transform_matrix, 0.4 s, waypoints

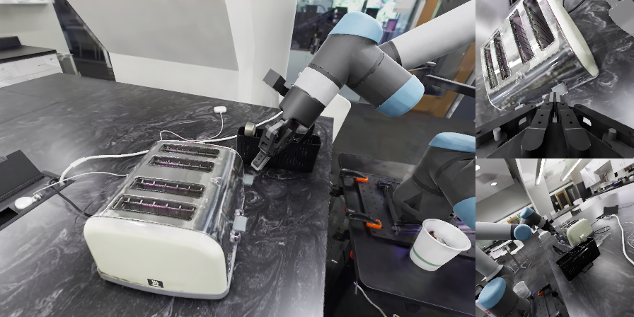R 458 242 185, 44 36 -82, -25 -83 -50, 1. Camera 396 632 462, 23 -79 -57, -95 -30 3
matrix: 0.862 -0.246 0.444 0.458 -0.422 -0.833 0.358 0.242 0.282 -0.496 -0.821 0.185; gripper: 0.001

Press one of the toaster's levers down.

matrix: 0.863 -0.240 0.444 0.457 -0.417 -0.835 0.359 0.245 0.284 -0.495 -0.821 0.181; gripper: 0.000
